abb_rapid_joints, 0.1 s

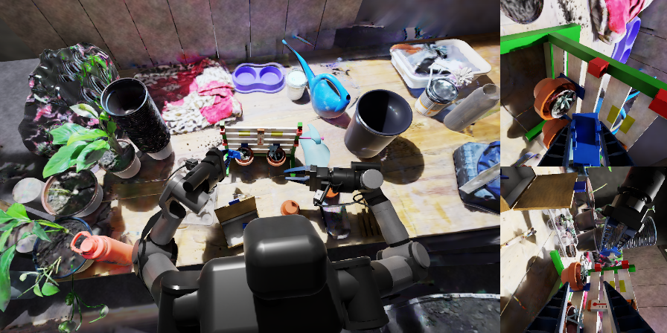R joints -12 -54 3 -100 -128 64 114, 382 -128 178, 24 95 -19, 24 13 96, 38. L joints -35 33 -11 -128 38 83 -39, 479 85 193, 69 -40 -60, 68 7 73, 27. Camera 19 30 1137, 39 -2 -92, -9 -100 -2
T_ROB_R: MoveAbsJ [-12.2,-54.0,3.2,-100.0,-127.6,63.8,113.8], vmax, fine, tool0;
T_ROB_R: g_MoveTo 37.7;
T_ROB_L: MoveAbsJ [-34.5,32.9,-10.9,-127.9,37.8,82.8,-39.1], vmax, fine, tool0;
T_ROB_L: g_MoveTo 27.4;

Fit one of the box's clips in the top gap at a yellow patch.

T_ROB_R: MoveAbsJ [-12.2,-53.9,3.1,-100.0,-127.7,63.9,113.7], vmax, fine, tool0;
T_ROB_R: g_MoveTo 38.4;
T_ROB_L: MoveAbsJ [-51.7,26.0,-19.8,-124.3,22.9,100.2,-56.6], vmax, fine, tool0;
T_ROB_L: g_MoveTo 0.0;
